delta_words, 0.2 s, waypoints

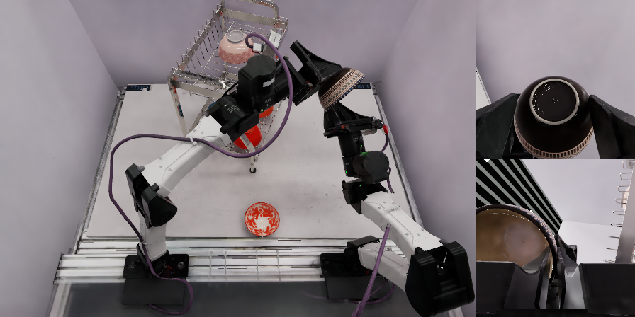R 217 559 498, -17 -45 88, -40 84 36, 7. L 187 492 513, 79 1 62, 24 -93 -29, 84. Camera 969, -2 86 51, 100 3 0

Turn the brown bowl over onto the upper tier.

R close 7 L left 1 up 5 away 2 tipaway 1 ccw 1 open 1
